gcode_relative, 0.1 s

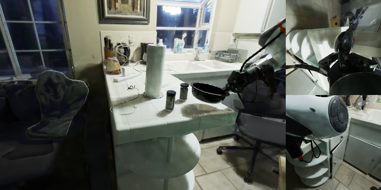R 417 -219 89, 59 63 -51, 35 37 86, 7. Camera 295 575 341, 58 -72 -38, -78 -63 1

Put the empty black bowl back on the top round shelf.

G91 G1 X-0.4 Y-11.7 Z0.5 A0.0 B0.0 C-0.4 S0.1
